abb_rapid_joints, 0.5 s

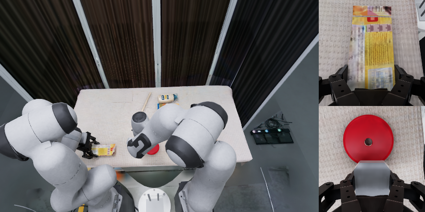R joints 59 5 -14 -155 7 162 98, 291 40 57, 0 3 -100, -97 24 0, 48. L joints 26 9 2 -159 -47 142 118, 281 330 16, -1 -50 -86, -100 2 0, 68. Camera -159 -43 1137, 56 -3 -83, -5 -100 0
T_ROB_R: MoveAbsJ [59.3,5.3,-13.6,-155.2,7.5,161.6,97.5], vmax, fine, tool0;
T_ROB_R: g_MoveTo 48.1;
T_ROB_L: MoveAbsJ [25.6,8.8,2.3,-159.3,-47.1,142.3,118.1], vmax, fine, tool0;
T_ROB_L: g_MoveTo 68.4;

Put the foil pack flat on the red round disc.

T_ROB_R: MoveAbsJ [55.3,0.1,-16.2,-164.6,5.5,166.1,92.4], vmax, fine, tool0;
T_ROB_R: g_MoveTo 8.6;
T_ROB_L: g_MoveTo 28.5;
